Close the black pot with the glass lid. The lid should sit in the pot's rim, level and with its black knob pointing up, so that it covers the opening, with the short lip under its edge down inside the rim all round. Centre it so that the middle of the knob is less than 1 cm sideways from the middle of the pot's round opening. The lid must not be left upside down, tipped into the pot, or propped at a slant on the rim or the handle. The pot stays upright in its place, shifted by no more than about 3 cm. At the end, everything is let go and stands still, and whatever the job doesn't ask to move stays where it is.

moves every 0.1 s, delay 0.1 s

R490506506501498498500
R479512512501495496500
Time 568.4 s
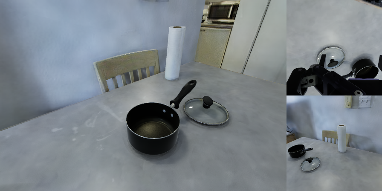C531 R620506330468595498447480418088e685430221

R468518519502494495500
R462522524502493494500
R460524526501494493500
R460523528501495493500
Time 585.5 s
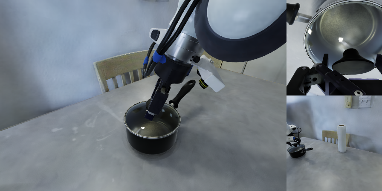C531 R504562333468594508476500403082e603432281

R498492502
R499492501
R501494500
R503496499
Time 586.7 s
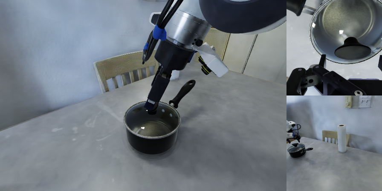C531 R504551334466594508476500403089e607428278

R528451490
R523472492
R516493495
R511505497
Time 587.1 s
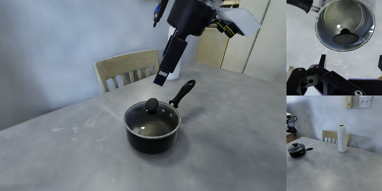C531 R509534332466594508477500403089e618420271

R508508499
R506506500
R503503501
hold
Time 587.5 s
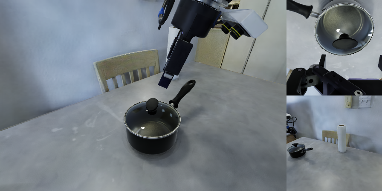C531 R512536331467594507477499403089e618420271

hold
hold
hold
hold
hold
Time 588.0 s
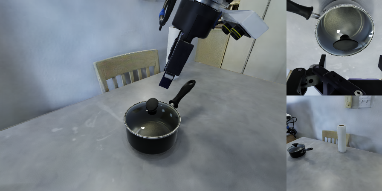C531 R512536331467594507477500403089e618420271

hold
hold
hold
hold
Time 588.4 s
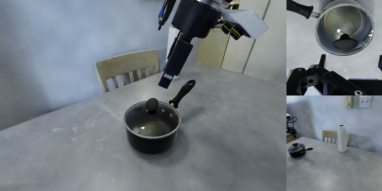C531 R511536331467594508476500403089e618420271

hold
hold
hold
hold
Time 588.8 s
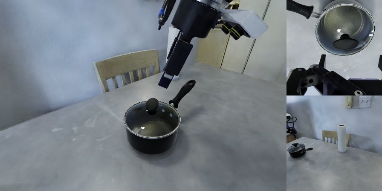C531 R511536332467594508476500403089e618420271

done
